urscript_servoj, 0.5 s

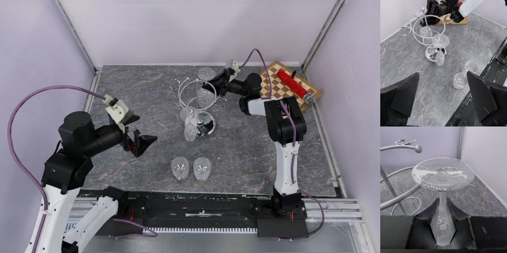R joints 13 128 76 69 -62 15, 476 -30 187, 22 96 14, 97 -23 0, 15. L joints -18 38 66 -45 30 10, 173 165 354, 62 -74 -26, -76 -64 0, 89. Camera -167 9 952, 50 3 -87, 1 -100 -3
servoj([0.2273, 2.2311, 1.3206, 1.1996, -1.0854, 0.2538]) # right
rq_move(213) # right
servoj([-0.3123, 0.6719, 1.1465, -0.7787, 0.5288, 0.1709]) # left
rq_move(2) # left

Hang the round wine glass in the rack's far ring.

servoj([0.2323, 2.2227, 1.2893, 1.2052, -1.0655, 0.2419]) # right
rq_move(255) # right
rq_move(1) # left
